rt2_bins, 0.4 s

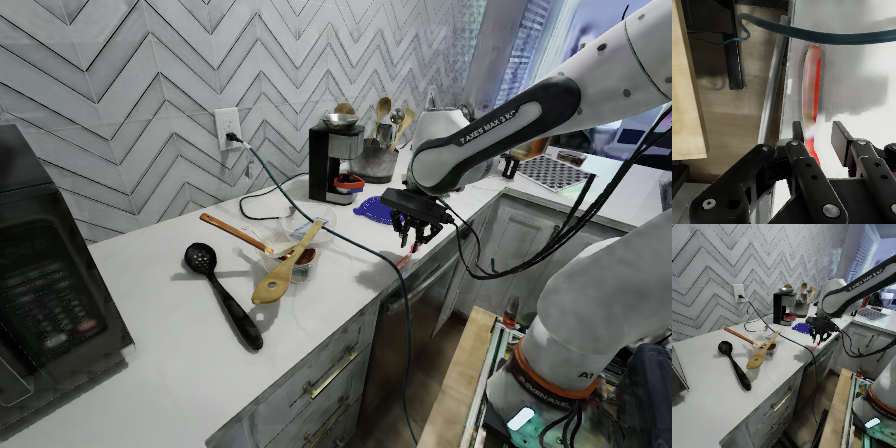R 341 -130 42, 0 0 -100, 100 -4 0, 30. Camera 153 501 488, 48 -70 -53, -81 -59 5

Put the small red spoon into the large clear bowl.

0 128 128 121 128 128 127 169
